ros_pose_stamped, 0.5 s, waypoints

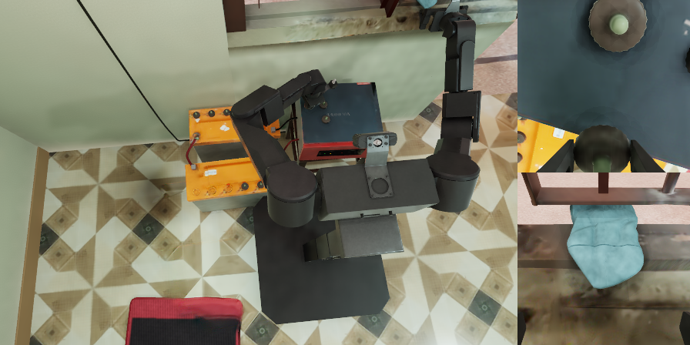R 647 -401 938, 89 0 -47, 0 -100 1, 99. L 470 31 666, 0 -1 -100, -95 -32 0, 35. Camera -165 293 1837, 29 -2 -96, -8 -100 0
right_pose: {position: {x: 0.6469, y: -0.4012, z: 0.9376}, orientation: {x: 0.856, y: 0.004, z: 0.517, w: 0.002}}
right_gripper: {position: 0.0988}
left_pose: {position: {x: 0.4700, y: 0.0306, z: 0.6658}, orientation: {x: 0.812, y: -0.583, z: 0.003, w: 0.002}}
left_gripper: {position: 0.0350}

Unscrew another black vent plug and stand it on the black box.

right_pose: {position: {x: 0.6477, y: -0.4015, z: 0.9377}, orientation: {x: 0.858, y: 0.005, z: 0.514, w: 0.001}}
right_gripper: {position: 0.0997}
left_pose: {position: {x: 0.4848, y: 0.0147, z: 0.6499}, orientation: {x: 0.810, y: -0.587, z: 0.002, w: 0.003}}
left_gripper: {position: 0.0319}
